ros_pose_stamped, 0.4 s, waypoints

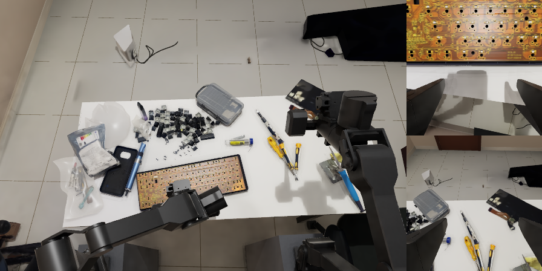R 351 -304 283, 78 1 -62, 1 -100 -1, 86. L 158 46 47, 25 4 -97, 14 -99 -1, 86. Camera 13 4 900, 41 -2 -91, -4 -100 1
right_pose: {position: {x: 0.3512, y: -0.3037, z: 0.2827}, orientation: {x: -0.900, y: 0.000, z: -0.435, w: 0.006}}
right_gripper: {position: 0.0860}
left_pose: {position: {x: 0.1582, y: 0.0459, z: 0.0466}, orientation: {x: -0.989, y: -0.067, z: -0.129, w: 0.014}}
left_gripper: {position: 0.0860}

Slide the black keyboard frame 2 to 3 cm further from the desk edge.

right_pose: {position: {x: 0.3512, y: -0.3037, z: 0.2827}, orientation: {x: -0.900, y: 0.000, z: -0.436, w: 0.007}}
left_pose: {position: {x: 0.1658, y: 0.0425, z: 0.0250}, orientation: {x: -0.989, y: -0.073, z: -0.130, w: 0.014}}
